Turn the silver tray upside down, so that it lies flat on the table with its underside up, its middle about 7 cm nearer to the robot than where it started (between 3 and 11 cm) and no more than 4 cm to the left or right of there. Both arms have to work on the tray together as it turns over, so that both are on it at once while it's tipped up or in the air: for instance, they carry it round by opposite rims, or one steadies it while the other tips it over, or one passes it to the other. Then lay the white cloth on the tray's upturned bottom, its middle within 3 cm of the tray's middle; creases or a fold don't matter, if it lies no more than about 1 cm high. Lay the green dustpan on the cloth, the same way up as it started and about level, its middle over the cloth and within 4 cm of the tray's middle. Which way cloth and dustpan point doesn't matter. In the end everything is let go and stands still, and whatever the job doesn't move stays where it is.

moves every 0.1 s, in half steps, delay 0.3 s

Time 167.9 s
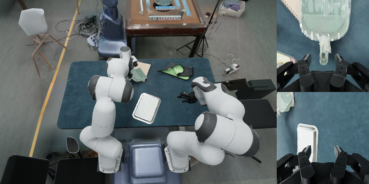C561 R579765383445582517578557475054e577638288 L475779450500600502552501415055e465659346

L496492498
L498494496
L498496496
L500498496
L500498496
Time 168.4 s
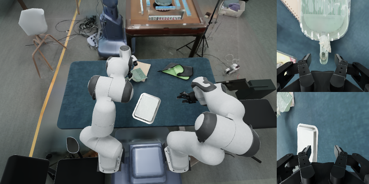C561 R579765383445582517578557475054e577638288 L475779451500600500553500415055e465659347

L500498496
L500498496
L500498496
L500498496
L500498496
L500498496
L500498496
L500498496
L500498496
L500498496
L498500496
L498500496
L498500496
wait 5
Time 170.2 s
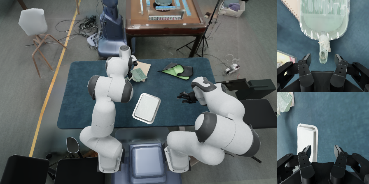C561 R579765383445582517578557475054e577638288 L475778450500600500553500415055e465659346

L511522509
L524544515500502502500
L526568517
L525590523502504502500
L517586526
L511574529
L507550529502500498460
L507528529502500498460
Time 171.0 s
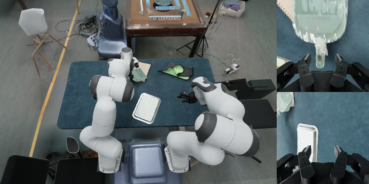C561 R579765383445582517578557475054e577638288 L477784449500600499551499414055e466660348

L508514531504498496460
L508510531504498496463
L507512527504498496477
L507514527502498496478
L507514525502498496478
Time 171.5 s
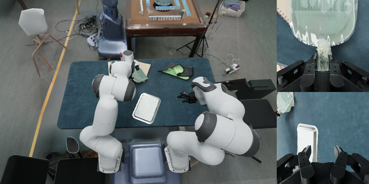C561 R579765383445582517578557475054e577638288 L478790449498600499550500414023e468664351

L504512520
L503510512
L502510504
L502510498
L502490496
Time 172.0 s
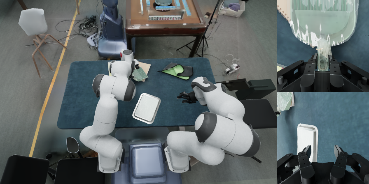C561 R579765383445582517578557475054e577638288 L478791452500600500552500414022e467665352

L499470494
L499440494
L499412492
L496416486
L492432481
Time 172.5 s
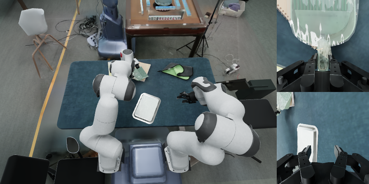C561 R579765383445582517578557475054e577638288 L479790454500600501552500414022e467665353

L487456477
L487474475496502504490
L485482474497502506490
L485484474497502506490
L487484475496502504490
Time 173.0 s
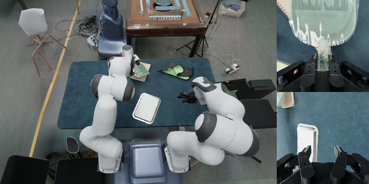C561 R579765383445582517578557475054e577638288 L480782456502600501552500414022e466663350

L492484479
L496488484
L499492490
L500498496
hold
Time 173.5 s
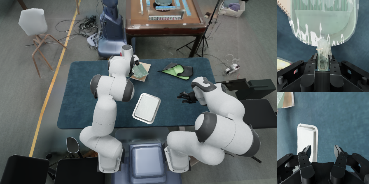C561 R579765383445582517578557475054e577638288 L479780453501600500551499414022e466662349

L500506504
L500504504
L501504506
L501504506
L501504506
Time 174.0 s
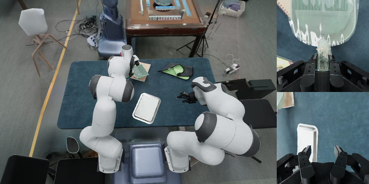C561 R579765383445582517578557475054e577638288 L478779452501600499551499414022e465660348

L501504506
L501504506
L501504506
L501504506
L501504506
L501504506
L501502506
L501502506
L501500506
L503498506
L502498504
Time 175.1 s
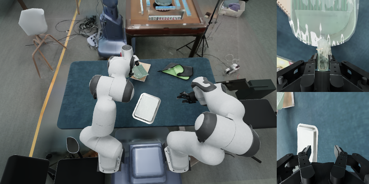C561 R579765383445582517578557475054e577638288 L478780452500600499551499414022e466660348

hold
hold
hold
hold
L511498471500490500490
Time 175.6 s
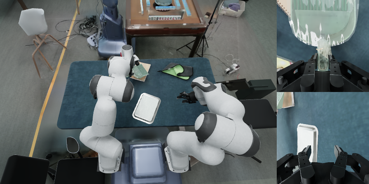C561 R579765383445582517578557475054e577638288 L479779452500600500551500414022e466660348

L522496443500482500490
L522496443500484500490
L525492421500484500490
L523486405502484500490
L522480393502482500490
L523478381502480498490
L524478376500480498490
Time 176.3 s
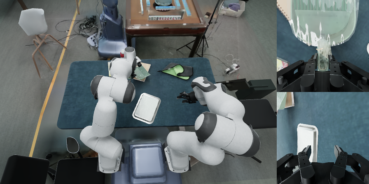C561 R579765383445582517578557475054e577638288 L483781448499600499559500419022e467659346

L522478377500480498490
L522480377502480498490
L522482377502478496490
L523484379502480496490
L522486377502480496490
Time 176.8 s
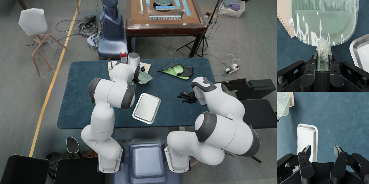C561 R579765383445582517578557475054e577638288 L490780432498600499568501427022e467652336

L522488377502480498490
L523488379502480496490
L523488379500480496490
L523490379500480496490
L523490381502480496490
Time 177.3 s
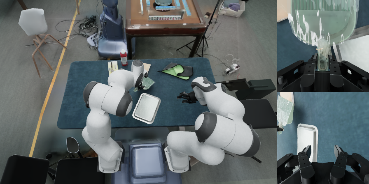C561 R579765383445582517578557475054e577638288 L497779415498600500578501437022e465646327

L525492380502480496490
L526496378502480496490
L525496380502480496490
L525500382502480496490
L523504383500480496490
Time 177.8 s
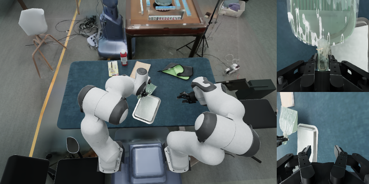C561 R579765383445582517578557475054e577638288 L502779400498600500585502447022e461643319

L521506385500480496490
L518520389502480496490
L516530394502480496490
L508530411502484496490
L500540432500492498490
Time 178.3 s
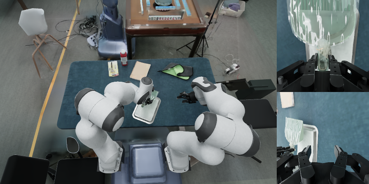C561 R579765383445582517578557475054e577638288 L510781381498600500592501461022e459640312

L495548452
L492546469
L491544477
L492534481498498498528
L494522481498498498528
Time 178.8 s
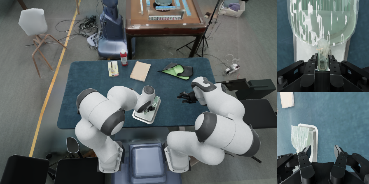C561 R579765383445582517578557475054e577638288 L514787369499600501595501468022e460640311

L494514483498496498528
L494510481498496498518
L496510482498498496506
L496510482
L494510483
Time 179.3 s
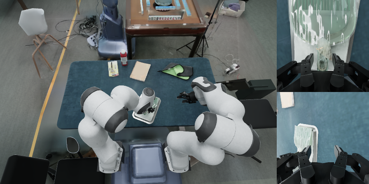C561 R579765383445582517578557475054e577638288 L513790369499600501594501467044e463641313

L492508487
L493504493
hold
hold
L500496502
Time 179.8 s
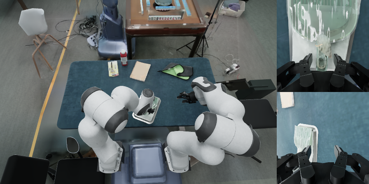C561 R579765383445582517578557475054e577638288 L513792367500600500595500469050e463641313

L500472502
L500446502
L500408502
L498372500
L496342500
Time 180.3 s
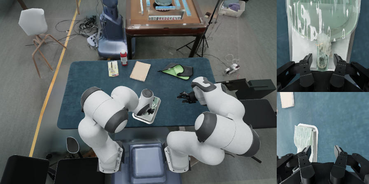C561 R579765383445582517578557475054e577638288 L513792367501600500595499468050e462641312

L492326503
L486366504504496504500
L482414504505496506500
L478460504505496507500
L478488504503496510500
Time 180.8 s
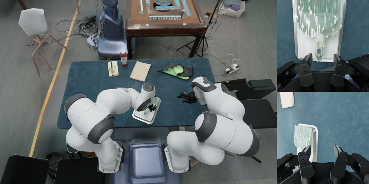C561 R579765383445582517578557475054e577638288 L515772366503600498594497467050e449638302

L480498504503496510500
L480498504503496510500
L484496504503496508500
L490496503501496506500
L494494503
